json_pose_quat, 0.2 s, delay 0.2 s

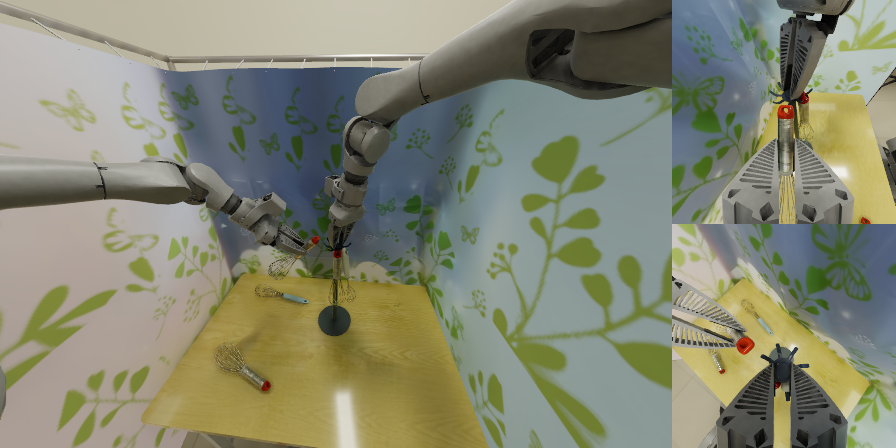R 555 16 412, 22 17 -96, 59 -81 0, 26. L 553 131 389, 20 -65 -73, -98 -14 -15, 25. Base. Camera 48 23 775, 87 0 -50, 0 -100 0
{"right": {"position": [0.555, 0.016, 0.412], "rotation": [0.045, -0.941, -0.308, -0.131], "gripper": 0.026}, "left": {"position": [0.553, 0.131, 0.389], "rotation": [0.182, 0.683, -0.632, 0.319], "gripper": 0.025}, "base": [0.000, 0.000, 0.000]}

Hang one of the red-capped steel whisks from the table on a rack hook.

{"right": {"gripper": 0.020}, "left": {"position": [0.556, 0.119, 0.386], "rotation": [0.182, 0.682, -0.632, 0.320], "gripper": 0.014}}
